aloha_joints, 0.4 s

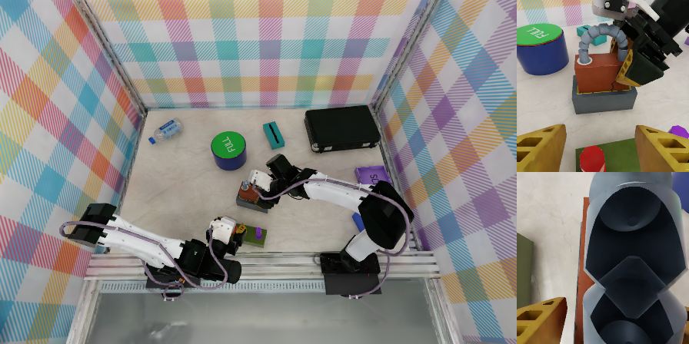R joints 46 89 53 -20 -17 -24, 233 2 102, 16 58 -80, 96 -27 0, 59. L joints -105 60 27 -34 -69 -65, 105 91 153, 86 -38 -34, -40 -92 0, 52. Camera -172 1 967, 50 1 -87, -1 -100 -1
[-1.837, 1.046, 0.477, -0.596, -1.199, -1.136, 0.55, 0.795, 1.558, 0.931, -0.350, -0.299, -0.412, 0.63]

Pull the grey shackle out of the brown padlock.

[-1.837, 1.046, 0.477, -0.596, -1.199, -1.136, 0.56, 0.759, 1.442, 0.962, -0.532, -0.299, -0.449, 0.64]
